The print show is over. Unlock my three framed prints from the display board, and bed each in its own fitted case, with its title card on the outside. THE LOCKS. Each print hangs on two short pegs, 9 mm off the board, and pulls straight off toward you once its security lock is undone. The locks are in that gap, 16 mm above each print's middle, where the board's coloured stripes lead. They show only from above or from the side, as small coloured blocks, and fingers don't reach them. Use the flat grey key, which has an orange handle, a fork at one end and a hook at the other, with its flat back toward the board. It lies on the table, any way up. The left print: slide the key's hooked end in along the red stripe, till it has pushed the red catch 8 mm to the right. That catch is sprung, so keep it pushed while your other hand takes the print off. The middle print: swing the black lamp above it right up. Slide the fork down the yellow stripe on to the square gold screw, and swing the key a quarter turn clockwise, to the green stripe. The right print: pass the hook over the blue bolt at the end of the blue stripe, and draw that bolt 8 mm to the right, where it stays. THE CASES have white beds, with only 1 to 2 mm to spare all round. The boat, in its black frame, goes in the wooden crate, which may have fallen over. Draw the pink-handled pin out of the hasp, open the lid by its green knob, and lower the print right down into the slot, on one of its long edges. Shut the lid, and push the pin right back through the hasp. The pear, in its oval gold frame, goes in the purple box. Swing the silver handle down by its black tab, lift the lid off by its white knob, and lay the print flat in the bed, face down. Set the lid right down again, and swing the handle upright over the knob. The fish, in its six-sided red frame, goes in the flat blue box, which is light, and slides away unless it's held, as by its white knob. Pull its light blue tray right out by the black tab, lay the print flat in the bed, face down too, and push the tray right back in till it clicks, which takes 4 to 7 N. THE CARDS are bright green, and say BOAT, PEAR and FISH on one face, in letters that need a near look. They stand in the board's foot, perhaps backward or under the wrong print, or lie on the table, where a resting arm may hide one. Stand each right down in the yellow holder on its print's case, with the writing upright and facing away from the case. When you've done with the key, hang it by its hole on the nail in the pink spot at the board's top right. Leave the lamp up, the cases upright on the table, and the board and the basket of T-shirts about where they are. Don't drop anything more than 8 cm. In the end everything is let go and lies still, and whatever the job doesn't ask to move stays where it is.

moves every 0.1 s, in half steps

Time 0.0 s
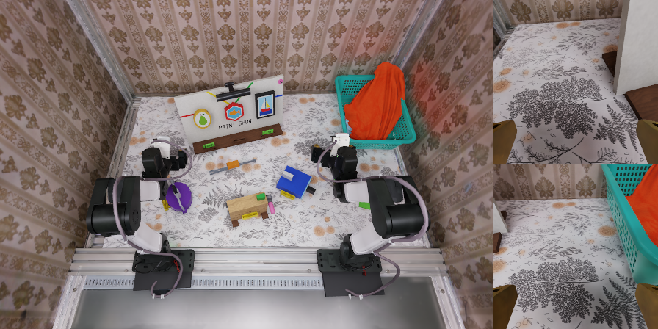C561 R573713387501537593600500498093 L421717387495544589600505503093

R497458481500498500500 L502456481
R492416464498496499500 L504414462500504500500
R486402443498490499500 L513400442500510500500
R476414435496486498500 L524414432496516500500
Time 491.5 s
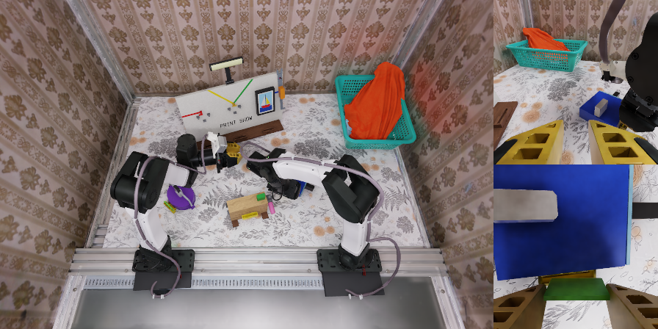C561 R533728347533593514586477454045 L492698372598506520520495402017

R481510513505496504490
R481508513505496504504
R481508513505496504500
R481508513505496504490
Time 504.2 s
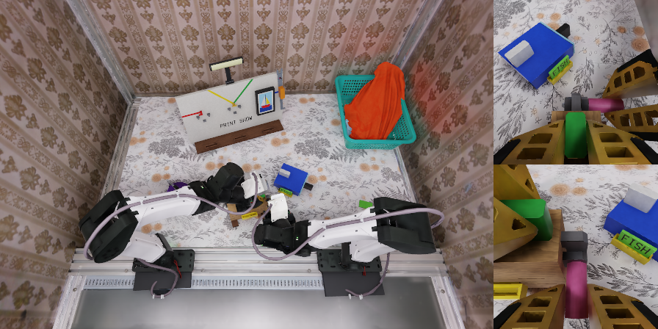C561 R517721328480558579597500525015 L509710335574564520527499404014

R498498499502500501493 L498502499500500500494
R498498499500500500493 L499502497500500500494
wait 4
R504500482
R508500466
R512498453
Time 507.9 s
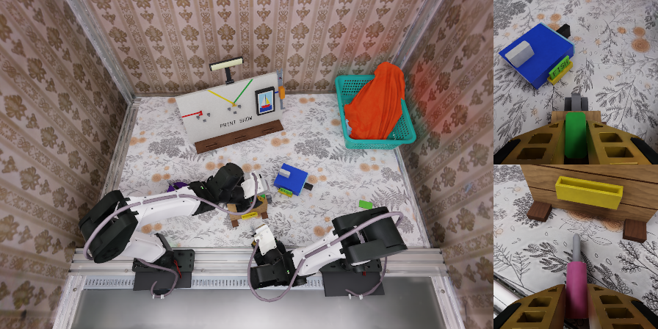C561 R505733305462560570587498549015 L509710335574564520527499404014

R493510495
R492504494
R492502494
R493502495
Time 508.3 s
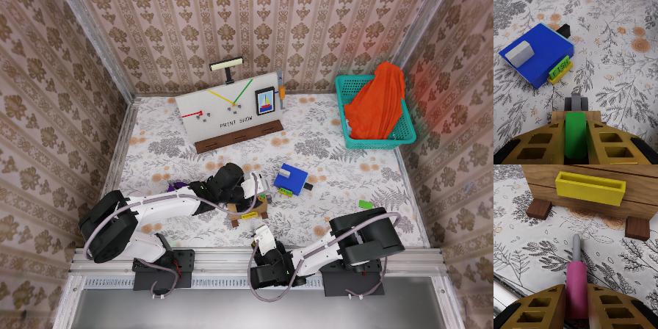C561 R505734305461560570587499549015 L509710335574564520527499404014

R493502495
R495502496
hold
hold
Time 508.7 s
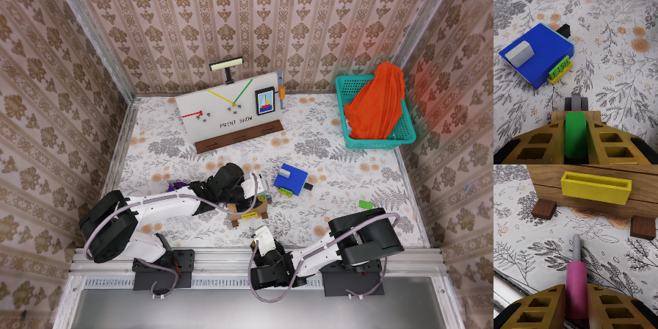C561 R504734304460560569587501550015 L509710335574564520527499404014

hold
hold
hold
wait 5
R503502499499500497537
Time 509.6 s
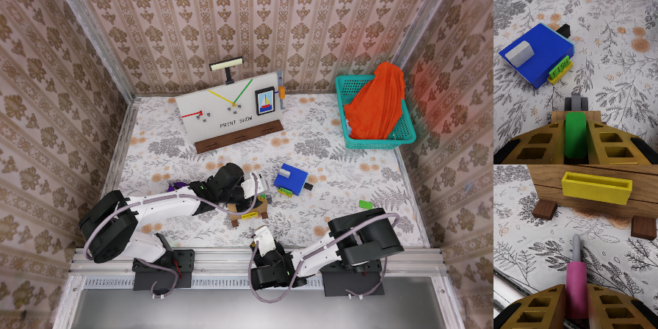C561 R504734304459559570587501550020 L509710335574564520527499404014

R503500499499500497537
R503498499499500497526
R503496499
R514460478
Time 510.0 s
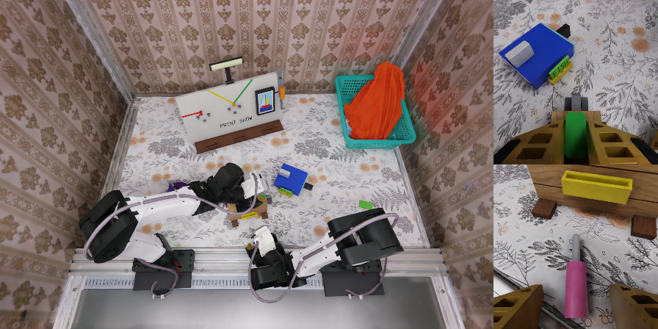C561 R504734304460560569586500550051 L509710335574564520527499404014

R525424459
R524410465500486504500
R519412487501476512500
R527434512505468509500
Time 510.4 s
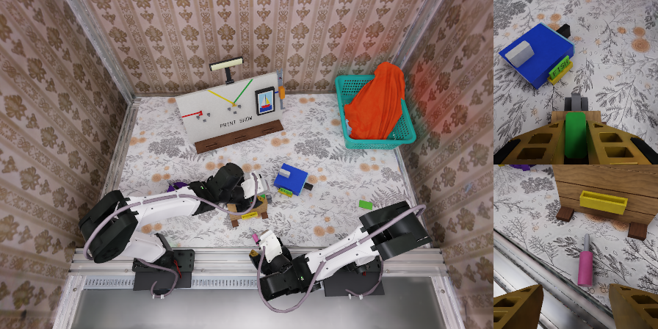C561 R508723298451559564581504559051 L509710335574564520527499404014

R532456516508460501500
R517458516507454505500
R502454514502448510500
R497456516503444512500
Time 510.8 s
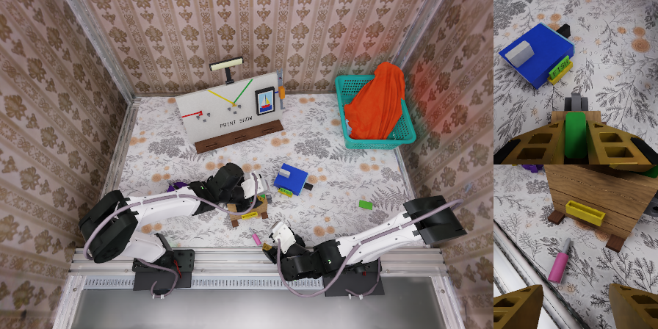C561 R515720303440557556569502573051 L509710335574564520527499404014

R495458517503440512500
R492462514505436513500
R490464513505430513500
R489466510505424513500
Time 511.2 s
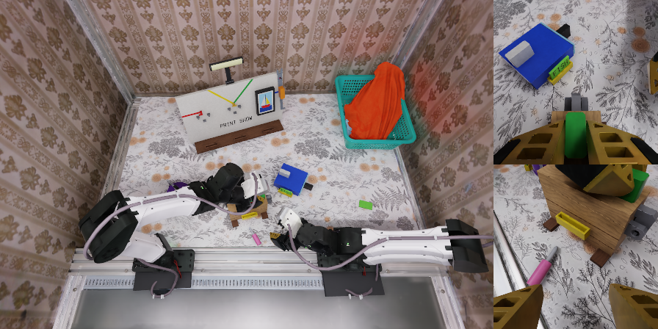C561 R519717312429555544555504583051 L509710335574564520527499404014

R490468509507420514500
R489466506508414517500
R486462502510410522500
R480450511511408529500
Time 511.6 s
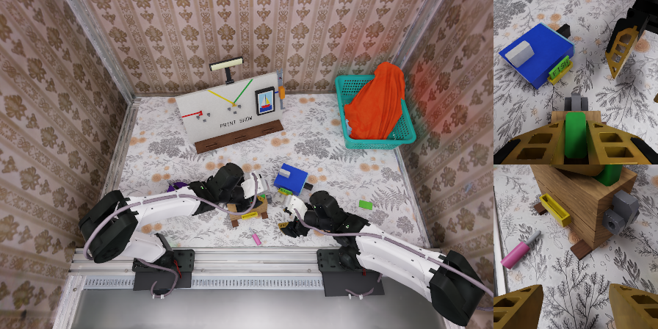C561 R525723320424561523536509593051 L509710335574564520527499404014

R473426527520410539500
R471414551527414547500
R481426557528418545500
R485438535524434539500
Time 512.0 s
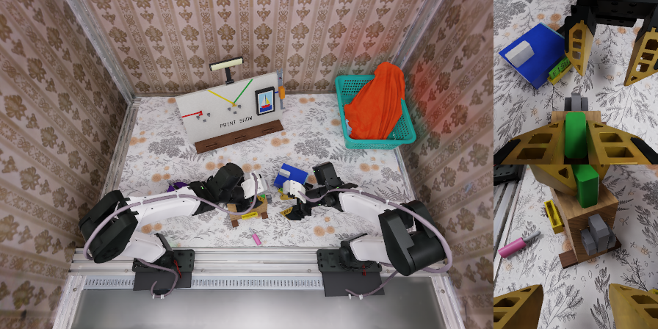C561 R525720331416554498504510599051 L509710335574564520527499404014

R491450525520444535500
R499456517512454532500
R503462523506462527500
R505464524502470525500
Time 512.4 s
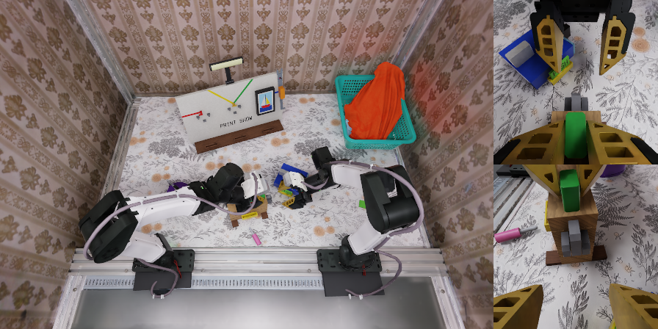C561 R526720338415550483482503598051 L509710335574564520527499404014

R501460507501478522500
R490462493497486521500
R483464488496494520500
R477466492494498519500
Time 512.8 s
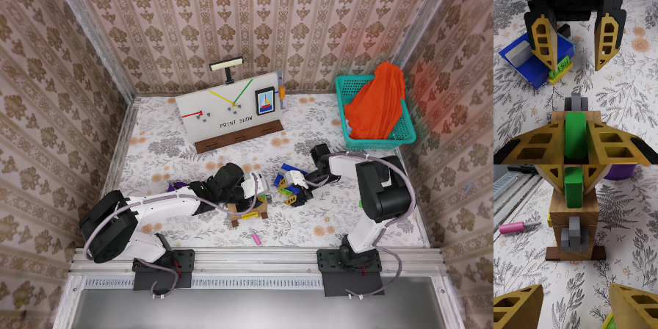C561 R526720339416549478475500597051 L509710335574564520527499404014

R475470493494500519500
R470472493494500519500
R470474493492502518500
R474472495492502518500
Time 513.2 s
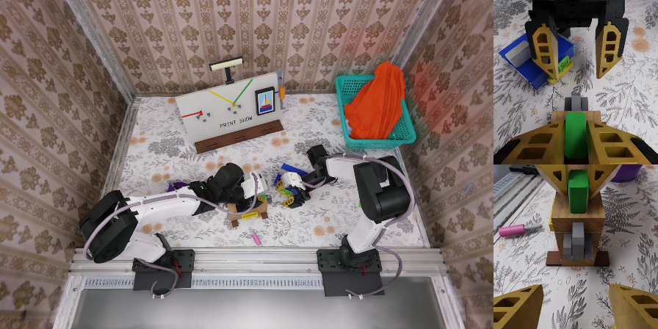C561 R524721338416548477473500596051 L509710335574564520527499404014

R481470498493502516500
R485468500495502517500
R487468499495502517500
R487468499493502516500
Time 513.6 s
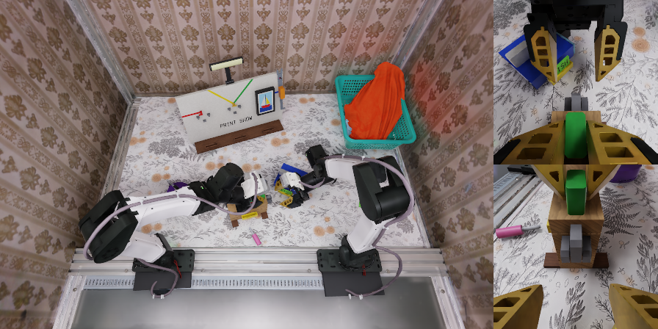C561 R523721338415548477474500597051 L509710335574564520527499404014

R488468497493502516500
R488470497493502516500
R490474498496500514500
R494480499498500510500
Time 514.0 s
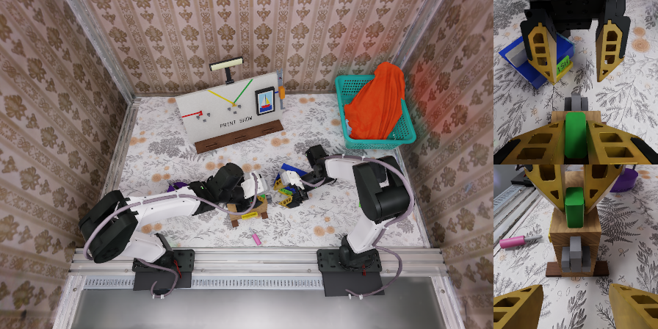C561 R522719337413543476475502597051 L509710335574564520527499404014

R496486500501500507500
R497490501
R499494502
hold
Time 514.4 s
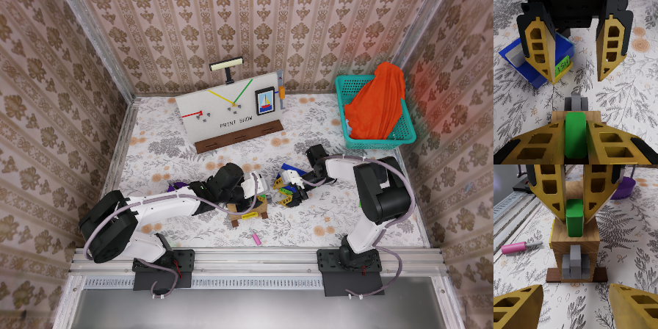C561 R521717337412540476475501597051 L509710335574564520527499404014

hold
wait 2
R491508496
R481514494
R475516493
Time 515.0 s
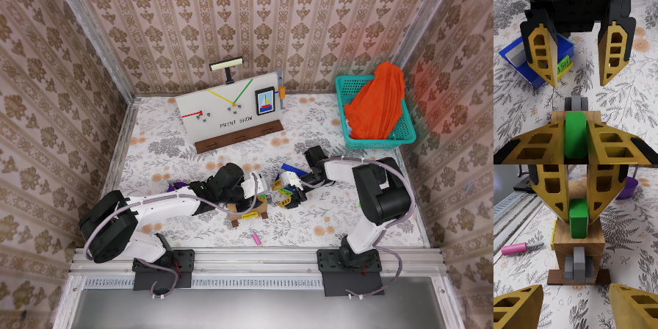C561 R520718336412540475474501596051 L509710335574564520527499404014

R480510500
R483508508
R483508508
R483512503
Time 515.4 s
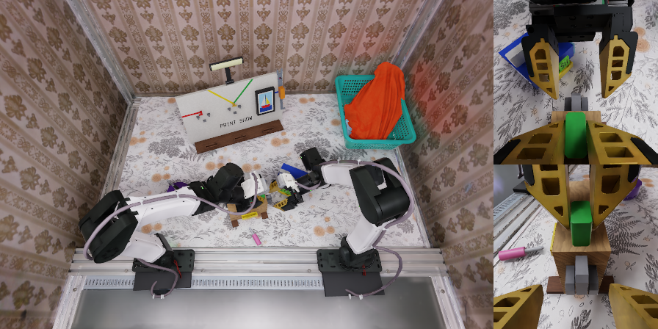C561 R517719335412539475474502596051 L509710335574564520527499404014

R484512502
R483514503
R484512506
R490512509
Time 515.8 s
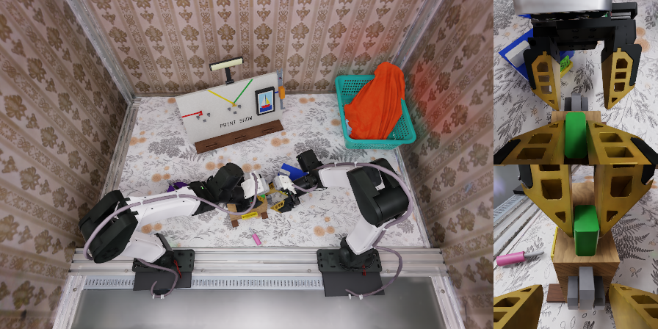C561 R514720334411539474473502596051 L509710335574564520527499404014

R495510511502502495500
R500512511502502495500
R500512509502502495500
R500512509502502495500
R500512509502502495500
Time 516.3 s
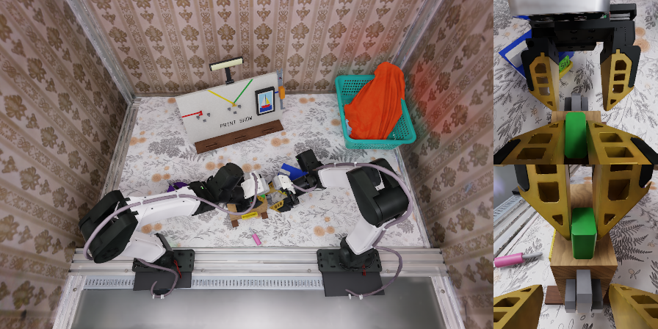C561 R514720334411539475473502596051 L509710335574564520527499404014

R500512509502502495500
R501510507
R499508506
R500506504
